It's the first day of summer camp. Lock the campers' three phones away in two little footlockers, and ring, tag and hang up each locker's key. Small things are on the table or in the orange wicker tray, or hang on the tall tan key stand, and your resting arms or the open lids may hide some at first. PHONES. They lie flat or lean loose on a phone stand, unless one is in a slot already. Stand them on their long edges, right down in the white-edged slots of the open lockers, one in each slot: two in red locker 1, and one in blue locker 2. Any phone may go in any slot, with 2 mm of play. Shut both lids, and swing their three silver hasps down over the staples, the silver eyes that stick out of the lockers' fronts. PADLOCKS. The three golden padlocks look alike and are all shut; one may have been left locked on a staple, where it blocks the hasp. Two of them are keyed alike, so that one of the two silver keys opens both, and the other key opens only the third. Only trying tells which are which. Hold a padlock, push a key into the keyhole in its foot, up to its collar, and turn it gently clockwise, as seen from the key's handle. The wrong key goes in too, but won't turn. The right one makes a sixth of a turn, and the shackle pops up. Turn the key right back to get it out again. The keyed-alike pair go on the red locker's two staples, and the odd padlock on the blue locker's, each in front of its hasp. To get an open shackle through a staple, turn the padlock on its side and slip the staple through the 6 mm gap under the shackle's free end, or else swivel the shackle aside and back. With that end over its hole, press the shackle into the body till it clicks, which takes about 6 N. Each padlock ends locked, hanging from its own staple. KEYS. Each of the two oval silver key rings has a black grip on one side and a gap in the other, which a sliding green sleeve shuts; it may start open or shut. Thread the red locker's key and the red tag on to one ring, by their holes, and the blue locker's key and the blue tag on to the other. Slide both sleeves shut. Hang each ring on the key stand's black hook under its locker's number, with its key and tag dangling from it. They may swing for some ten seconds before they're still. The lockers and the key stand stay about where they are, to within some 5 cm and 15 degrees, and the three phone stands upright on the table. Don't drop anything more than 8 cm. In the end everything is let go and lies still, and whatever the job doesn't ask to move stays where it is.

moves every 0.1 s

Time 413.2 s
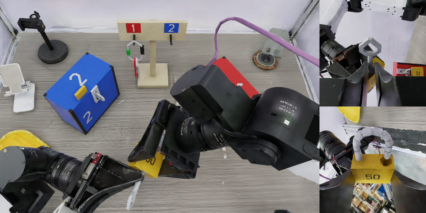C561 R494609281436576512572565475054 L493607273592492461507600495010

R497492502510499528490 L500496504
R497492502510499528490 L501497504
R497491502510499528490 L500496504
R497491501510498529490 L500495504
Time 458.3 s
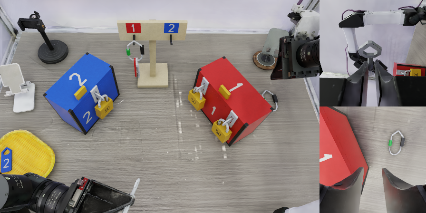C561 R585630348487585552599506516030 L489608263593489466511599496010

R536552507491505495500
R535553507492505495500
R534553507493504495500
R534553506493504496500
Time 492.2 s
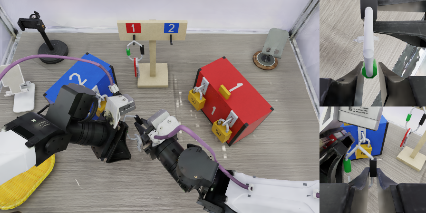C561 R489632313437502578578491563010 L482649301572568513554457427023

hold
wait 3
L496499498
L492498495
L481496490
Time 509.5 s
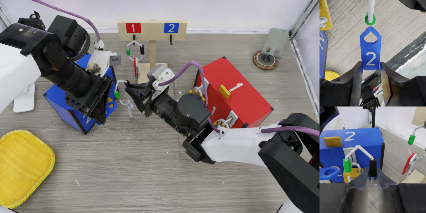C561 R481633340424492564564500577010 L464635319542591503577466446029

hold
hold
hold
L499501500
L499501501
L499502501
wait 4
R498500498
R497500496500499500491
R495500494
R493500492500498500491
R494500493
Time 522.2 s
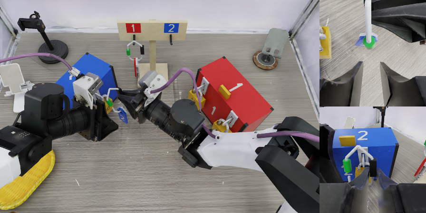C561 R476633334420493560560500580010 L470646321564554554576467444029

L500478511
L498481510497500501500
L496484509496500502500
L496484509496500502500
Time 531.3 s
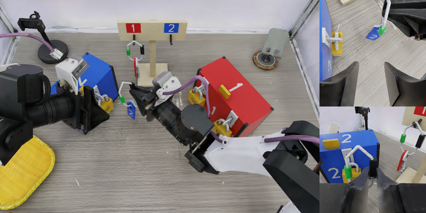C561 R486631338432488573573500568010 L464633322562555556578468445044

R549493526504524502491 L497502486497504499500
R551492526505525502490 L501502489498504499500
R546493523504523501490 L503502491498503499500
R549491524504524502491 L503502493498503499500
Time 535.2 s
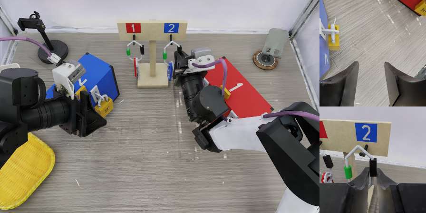C561 R515625364480476595598500521010 L463634319564556553576466444044

R499502511
R498502508
R498502507
R498502507
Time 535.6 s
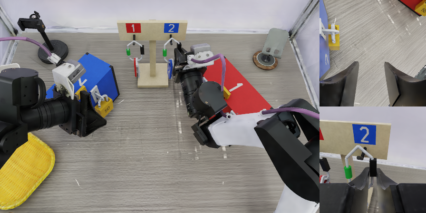C561 R515625367480476595598499521010 L463634319564556553576466444044

R499501509500498501491
R499501510
R499501507
R498501503
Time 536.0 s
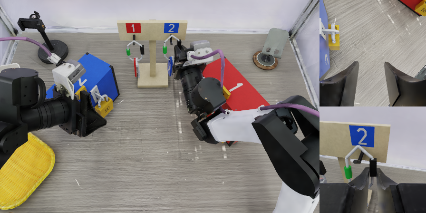C561 R515626370480476595598499521010 L463634319564556553576466444044

R498500501
hold
hold
R499504500
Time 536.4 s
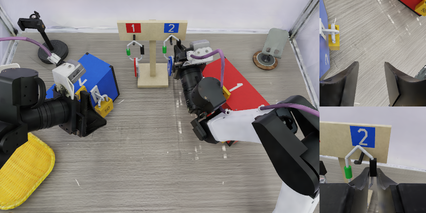C561 R515626370479476595598499521010 L463634319564556553576466444044

R499508499
R500510499
R500510499
R501508498
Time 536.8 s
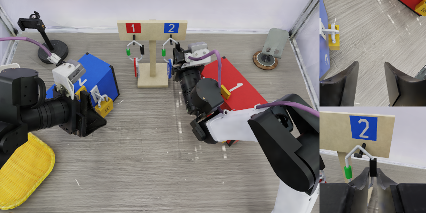C561 R515629371478478595598498522010 L463634319564556553576466444044

R502506497502500503491
R502504496502500503490
R502504496
R502504496
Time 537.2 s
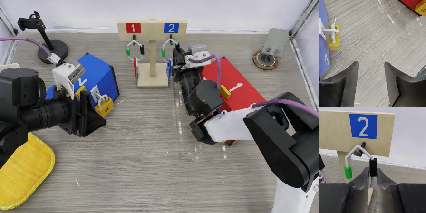C561 R515630371478476595598498522010 L463634319564556553576466444044

R502504496
R502504496
R502504496
R502504496
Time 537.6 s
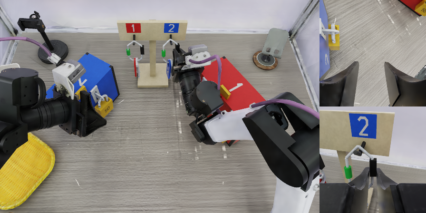C561 R515630370479476595598499522010 L463634319564556553576466444044

R502503497
R501502498
hold
hold
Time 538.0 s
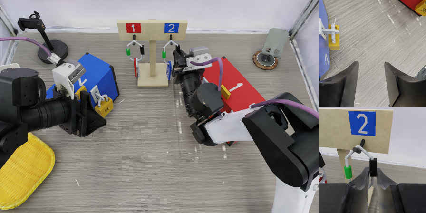C561 R515631370479476595598500522010 L463634319564556553576466444044

hold
R500500500500499500515
R500500500500499500515
R500500500500500500513
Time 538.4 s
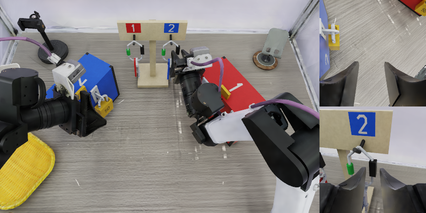C561 R515630370479475594598500522022 L463634319564556553576466444044

hold
hold
hold
hold
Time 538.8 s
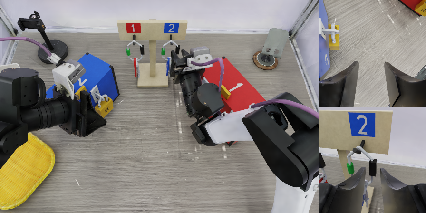C561 R515630370479475594598501522023 L463634319564556553576466444044

hold
hold
hold
hold
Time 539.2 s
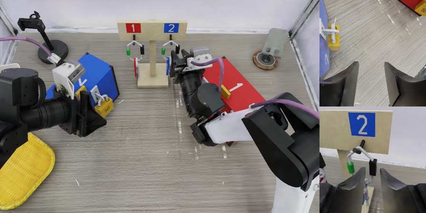C561 R515630370479475594598501522023 L463634319564556553576466444044

hold
hold
hold
hold
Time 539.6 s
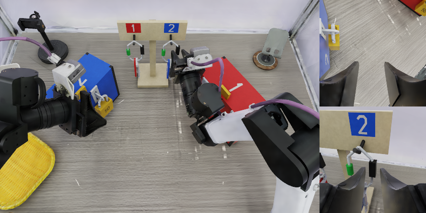C561 R515630370479475594598501522023 L463634319564556553576466444044

hold
hold
hold
hold
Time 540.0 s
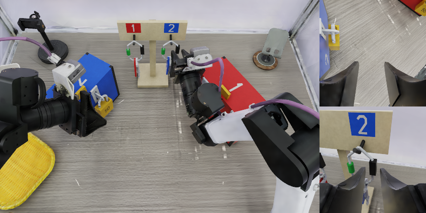C561 R515630370479475594598501522023 L463634319564556553576466444044

hold
hold
hold
hold
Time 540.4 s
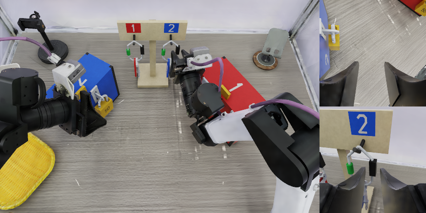C561 R515630370479475595598500522023 L463634319564556553576466444044

hold
hold
hold
hold
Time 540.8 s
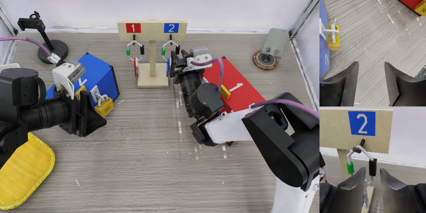C561 R515631370479476595598500522023 L463634319564556553576466444044

hold
hold
hold
hold
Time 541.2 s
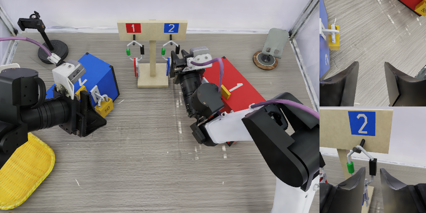C561 R515631370479476595598500522023 L463634319564556553576466444044

hold
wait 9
R500501497
R501502493
R503504485
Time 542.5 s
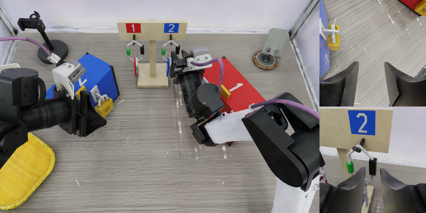C561 R515632369478477595598500522023 L463634319564556553576466444044

R505506478
R508501472
R507492468503500502500
R506476462505500503500
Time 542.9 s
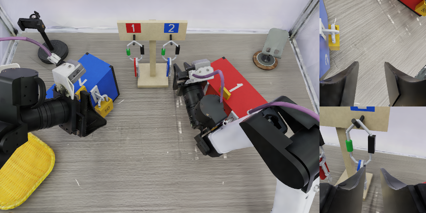C561 R517637362477480595597498523023 L463634319564556553576466444044

R509471460504501503500
R509473468504502503500
R508463469505502503500
R510461466504502502500
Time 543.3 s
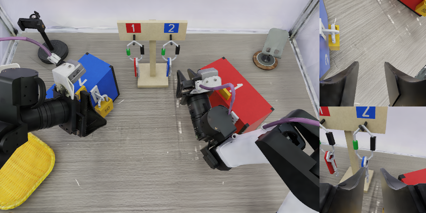C561 R519632353477479595597499523023 L463634319564556553576466444044

R509464466503502502500
R508467471503502502500
R505482484
R504498491499502498500
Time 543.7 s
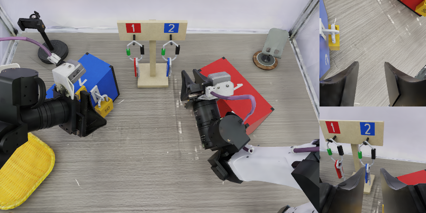C561 R521622345478475594597502523023 L463634319564556553576466444044

R503503495498501497500
R502500496
R501498496
R501496495
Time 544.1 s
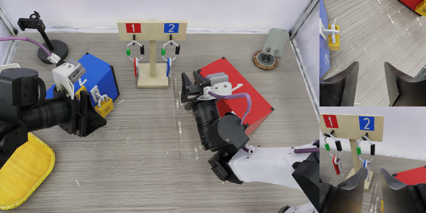C561 R521624345478477595597500522023 L463634319564556553576466444044

R502494496
R501495496
R500497498
hold
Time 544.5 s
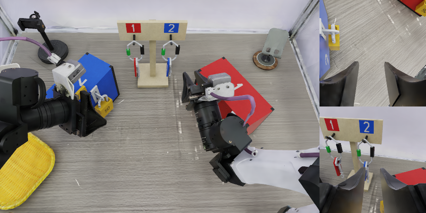C561 R522622344478476595597500522023 L463634319564556553576466444044

hold
hold
hold
hold
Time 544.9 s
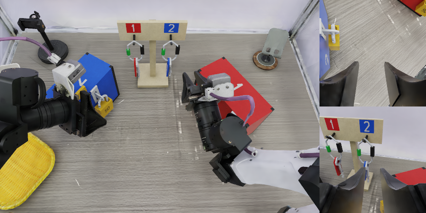C561 R522622344478476595597500522023 L463634319564556553576466444044

hold
hold
hold
hold
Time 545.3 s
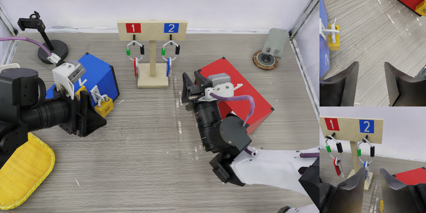C561 R522622344478476595597500522023 L463634319564556553576466444044

hold
hold
hold
hold
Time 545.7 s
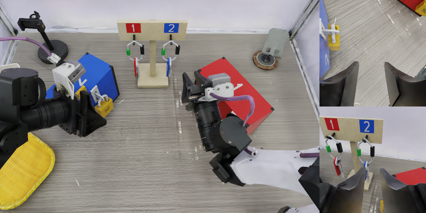C561 R522622344478476595597500522023 L463634319564556553576466444044

hold
hold
hold
hold
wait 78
done
